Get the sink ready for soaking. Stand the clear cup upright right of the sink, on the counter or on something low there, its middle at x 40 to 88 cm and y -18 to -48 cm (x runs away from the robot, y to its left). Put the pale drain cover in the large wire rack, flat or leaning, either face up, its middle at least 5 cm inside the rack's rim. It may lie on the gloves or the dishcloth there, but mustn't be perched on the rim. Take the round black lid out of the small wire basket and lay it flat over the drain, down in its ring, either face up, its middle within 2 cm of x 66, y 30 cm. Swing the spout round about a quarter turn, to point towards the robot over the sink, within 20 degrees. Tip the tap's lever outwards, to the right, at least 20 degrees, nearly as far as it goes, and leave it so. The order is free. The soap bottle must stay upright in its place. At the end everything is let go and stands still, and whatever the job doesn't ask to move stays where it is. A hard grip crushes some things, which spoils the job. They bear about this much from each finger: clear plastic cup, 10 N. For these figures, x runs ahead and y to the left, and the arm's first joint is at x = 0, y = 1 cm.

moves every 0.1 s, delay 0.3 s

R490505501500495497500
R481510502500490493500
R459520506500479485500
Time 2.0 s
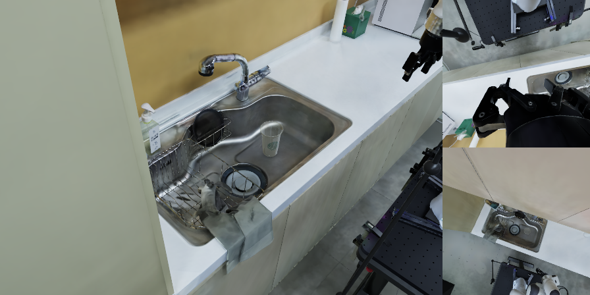C544 R661658499496599510414502450088e724591389

R441529511500469478500
R427535516500462473500
R420538520499459471500
R416539523499458470500
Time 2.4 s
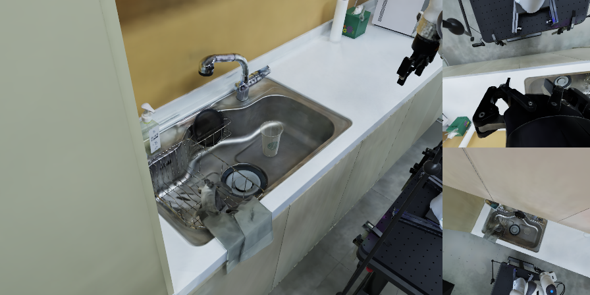C544 R653663497504599510423510437088e719587396

R415539525498458470500
R413539526498458470500
R412538525498459470500
R413538524498459469500
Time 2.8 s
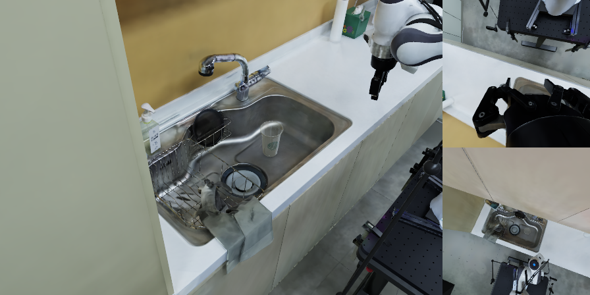C544 R631675499528594519461529413088e702579415

R413537522498460469500
R412536522498460469500
R411536522498460469500
R411536521499460469500
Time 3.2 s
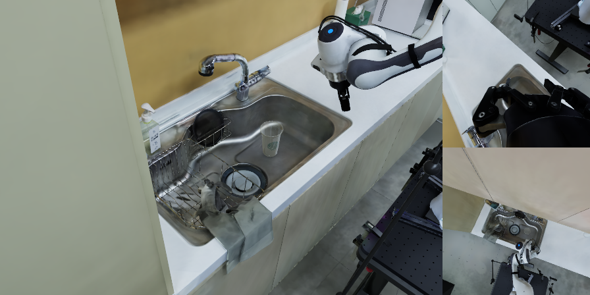C544 R607687504543583535511534406088e677580434

R411537521499461469500
R414538520499464471500
R417540520499466472500
R427544522500472477500
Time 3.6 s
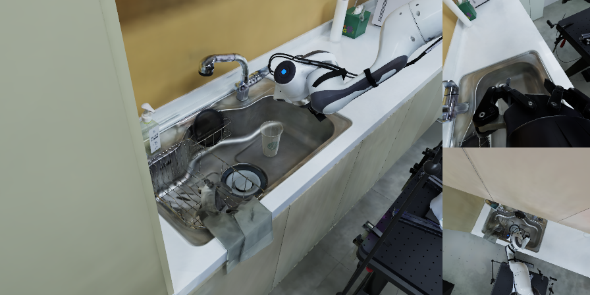C544 R586697507547571552553525419088e656590446

R436547523500478481500
R451552526501486487500
R461555527501493492500
R471546524501497495500
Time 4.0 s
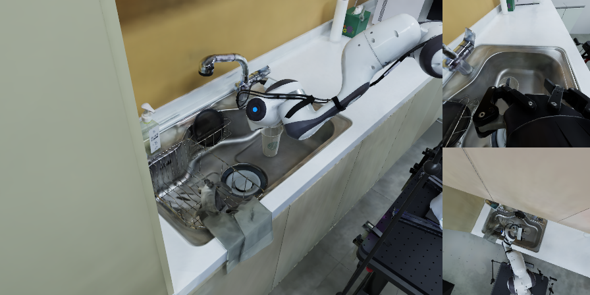C544 R562712511541560569584506445088e636610451

R476537520501498497500
R481520515
R484506510
R487497507
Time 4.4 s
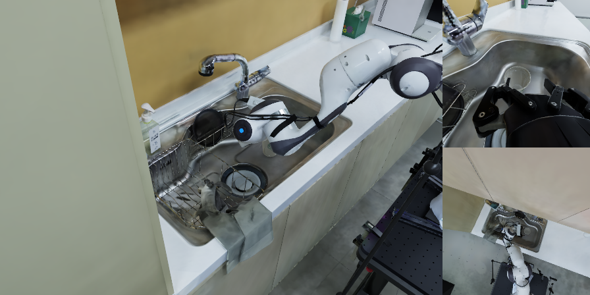C544 R556727516541557571586500450088e627623453

R489493506
R491493505
R494496504
R497499502
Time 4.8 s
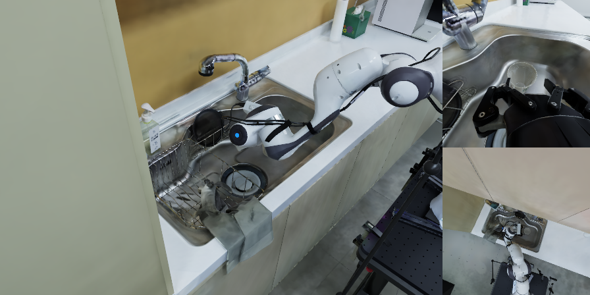C544 R553731518541557571587500450088e624630453

hold
R501502501
hold
hold
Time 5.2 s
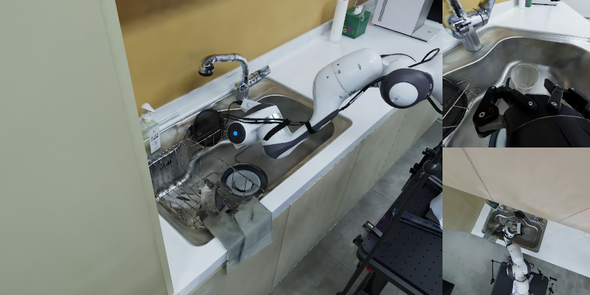C544 R551730519540556572587500451088e624630453

R501498500
R501498499
hold
hold
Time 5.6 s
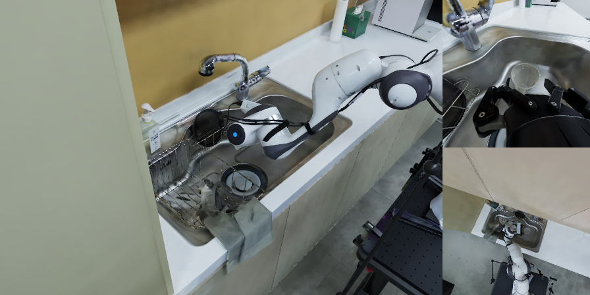C544 R551731520541556572587500451088e624631453

hold
R501506499
R501512499501500499500
R501528498502500497500
R501542498504500496500
R502550503505501496500
R503553508506501496500
R507546519505501499500
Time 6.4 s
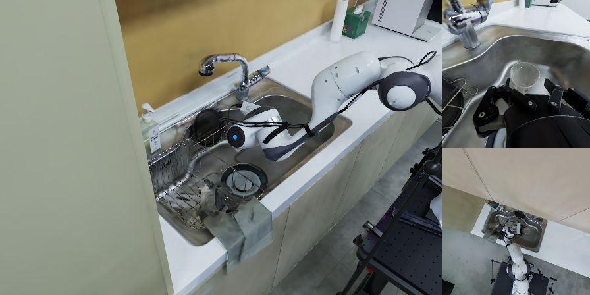C544 R552735519542554573588498452088e622635452

R511538528504502501500
R511528530502502502500
R509522530501501504500
R505517523500501504500
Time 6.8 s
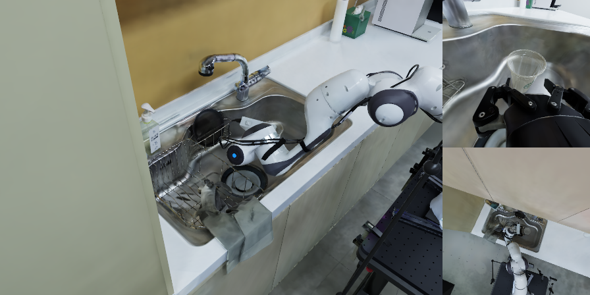C544 R555749522545548576588494452088e620645452

R503514516500501504500
R500511509499500504493
R497510504499500504493
R497509503499500504495
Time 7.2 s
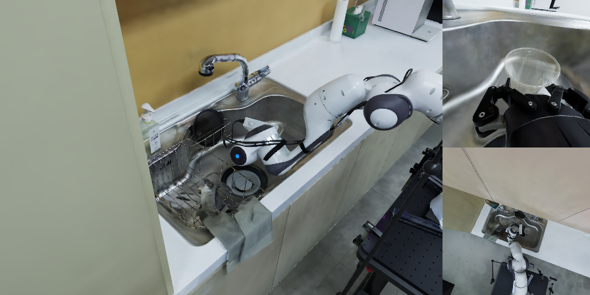C544 R559753529546547576587494451088e620649454

R497508502499500504500
R497508502499500504500
R497508502499500504500
R499507502500500503500
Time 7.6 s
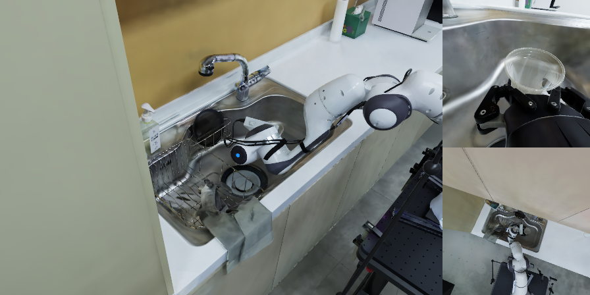C544 R559753530546547576587494451081e620650455

R500505502
R500504501
hold
R499497499
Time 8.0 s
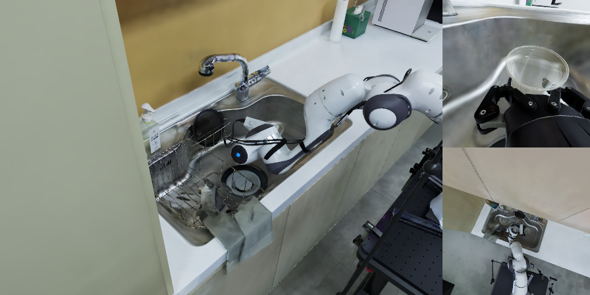C544 R558754530544548575587496451081e620650455

R499492499
R499484499
R499477498
R499468497
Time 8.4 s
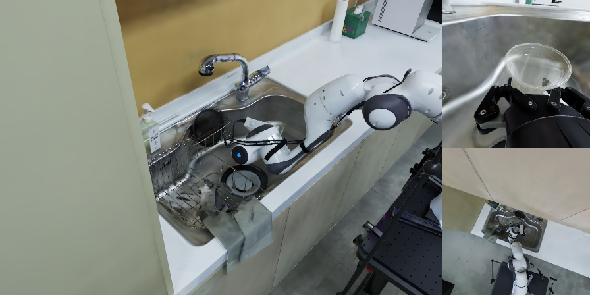C544 R558755531544549576587497451081e620650456

R500462496
R504448494
R508435493498500498500
R511423492498500497500
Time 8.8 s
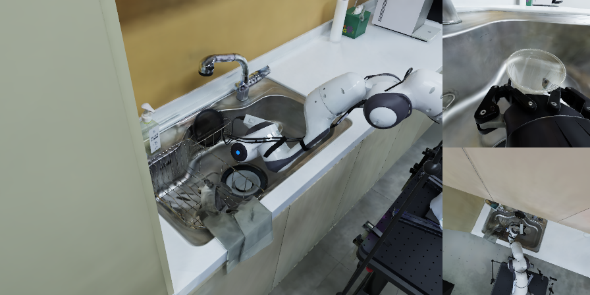C544 R556750532543549576587500451081e621647455

R514416491497501497500
R518415490497501497500
R520417489496501497500
R521420489496501497500
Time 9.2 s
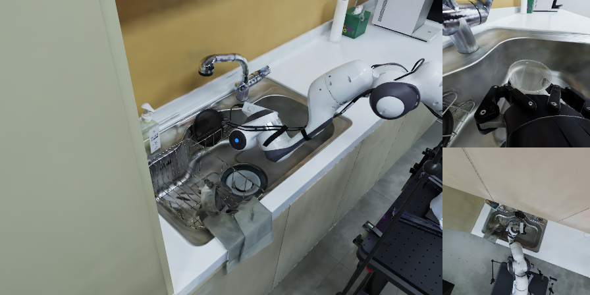C544 R553732533541548577588503452081e623636455

R521422489495501497500
R521437489495501496500
R520452489496501496500
R519473489496501496500
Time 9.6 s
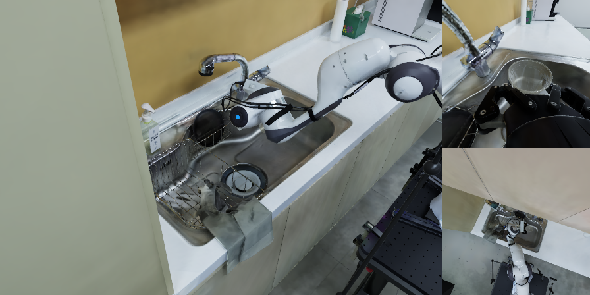C544 R553708533540549578587504452081e628622453

R518488489496501496500
R516497489496501496500
R515499490496501496500
R514498490496501496500
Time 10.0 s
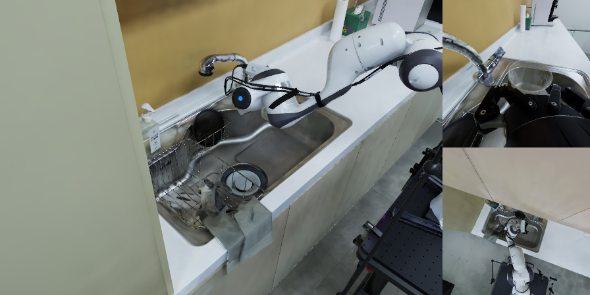C544 R554697533540549577587505452081e632615452

R513497491496501496500
R511495492497501497500
R508495495498501498500
R505496497
